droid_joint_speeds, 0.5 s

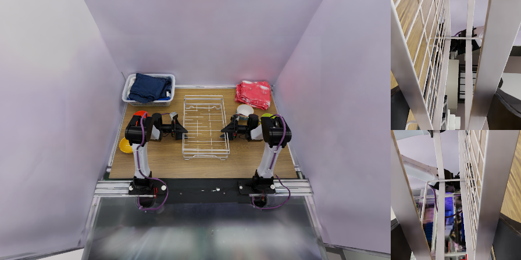R joints 0 119 41 50 -82 64, 309 -130 81, 12 99 -6, -4 -5 -100, 67. L joints -7 124 45 61 82 -73, 306 94 79, 1 -100 -5, 3 -5 100, 66. Camera -165 49 952, 49 -1 -87, -1 -100 1

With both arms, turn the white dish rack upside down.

[0.03, -0.40, 0.07, -0.28, 0.00, -0.46, 0.30, 0.01, -0.41, 0.05, -0.39, 0.03, 0.57, 0.30]
